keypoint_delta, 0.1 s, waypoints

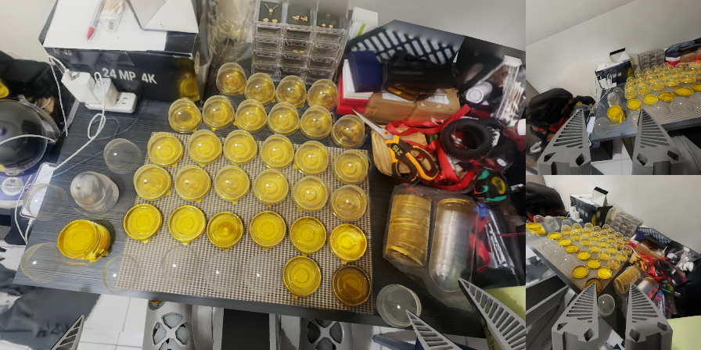R 241 460 6, -23 67 70, 85 -20 48, 70. L -290 455 -11, -3 39 92, 95 30 -9, 119. Camera 611, 2 93 38, 100 -2 0

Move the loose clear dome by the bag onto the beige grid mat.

R512527505477495482480506498
